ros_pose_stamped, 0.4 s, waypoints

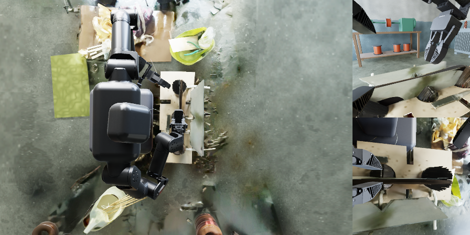R 268 18 147, 0 39 -92, 100 0 0, 25. L 216 203 189, 81 -49 -31, -26 16 -95, 94. Camera 213 11 1996, 2 1 -100, 100 1 2
right_pose: {position: {x: 0.2683, y: 0.0180, z: 0.1469}, orientation: {x: -0.692, y: -0.695, z: -0.140, w: 0.139}}
right_gripper: {position: 0.0247}
left_pose: {position: {x: 0.2158, y: 0.2027, z: 0.1885}, orientation: {x: -0.397, y: 0.705, z: -0.511, w: 0.290}}
left_gripper: {position: 0.0944}

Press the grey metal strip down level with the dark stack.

right_pose: {position: {x: 0.2804, y: -0.0207, z: 0.1832}, orientation: {x: -0.694, y: -0.692, z: -0.145, w: 0.135}}
right_gripper: {position: 0.0599}
left_pose: {position: {x: 0.2164, y: 0.2031, z: 0.1887}, orientation: {x: -0.397, y: 0.705, z: -0.511, w: 0.290}}
